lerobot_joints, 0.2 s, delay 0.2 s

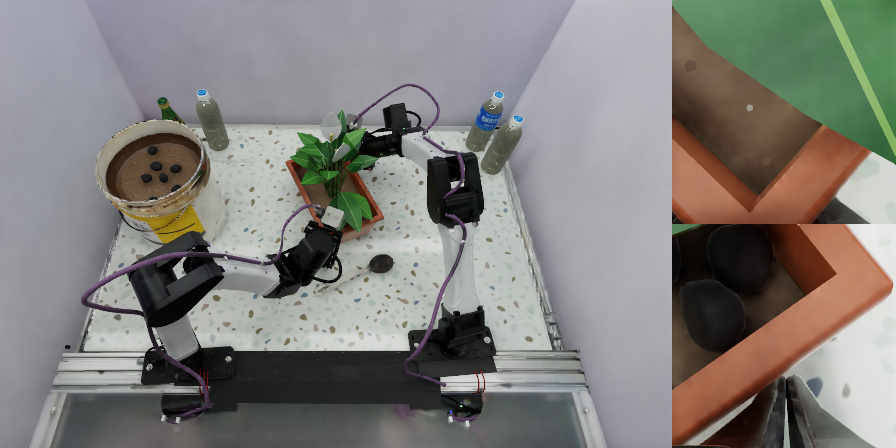R joints 8 134 103 -23 -53 -48, 518 -101 59, 22 85 -48, 97 -26 -1, 0. L joints -62 100 42 27 -31 -16, 268 -31 52, 79 -41 -46, -46 -89 -1, 32. Camera -204 10 951, 50 -6 -86, -8 -100 2
{"right_j1.pos": 8.4, "right_j2.pos": 134.1, "right_j3.pos": 103.4, "right_j4.pos": -23.5, "right_j5.pos": -53.5, "right_j6.pos": -47.7, "right_grip.pos": 0, "left_j1.pos": -61.8, "left_j2.pos": 100.2, "left_j3.pos": 42.2, "left_j4.pos": 26.6, "left_j5.pos": -30.7, "left_j6.pos": -15.8, "left_grip.pos": 37}

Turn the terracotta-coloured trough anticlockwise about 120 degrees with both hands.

{"right_j1.pos": 6.0, "right_j2.pos": 135.0, "right_j3.pos": 106.0, "right_j4.pos": -27.7, "right_j5.pos": -54.9, "right_j6.pos": -50.7, "right_grip.pos": 0, "left_j1.pos": -64.5, "left_j2.pos": 96.7, "left_j3.pos": 37.4, "left_j4.pos": 27.6, "left_j5.pos": -33.0, "left_j6.pos": -17.1, "left_grip.pos": 38}
